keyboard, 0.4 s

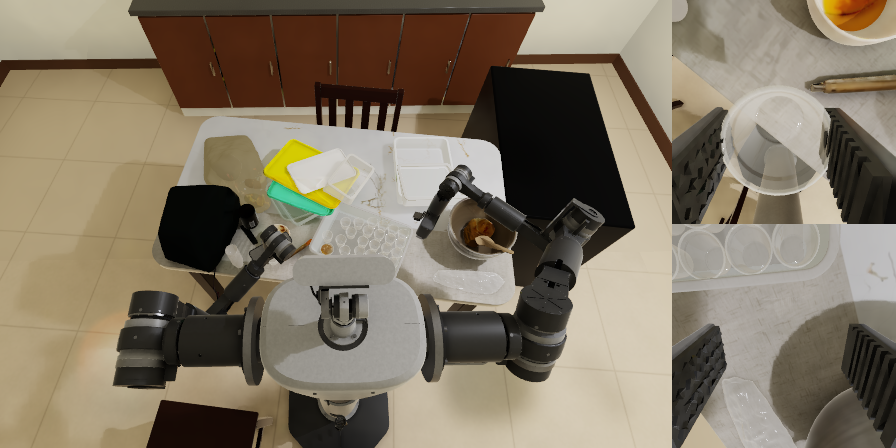R 323 1247 676, -7 100 4, 48 0 88, 57. L -234 1278 576, -12 98 16, 84 1 55, 41. Camera 1399, 0 87 49, 100 0 0

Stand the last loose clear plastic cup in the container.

L> d1 r18 w1 x2
